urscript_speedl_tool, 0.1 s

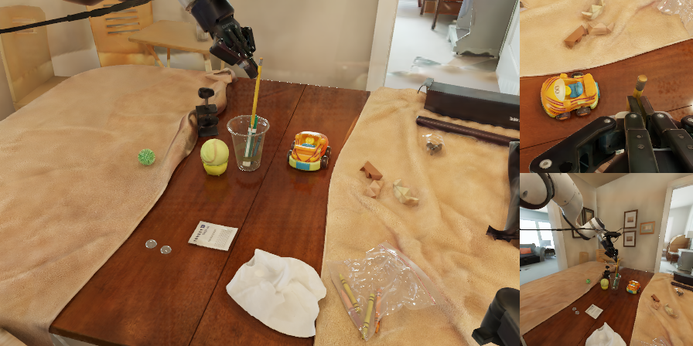R -14 351 855, 58 75 -34, -49 -2 -87, 6. Camera 595, 0 58 82, 100 0 0

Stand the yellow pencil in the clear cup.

speedl(in_tool([-0.066, -0.001, 0.076, 0.00, 0.00, 0.00]), a=5)
rq_move(255)
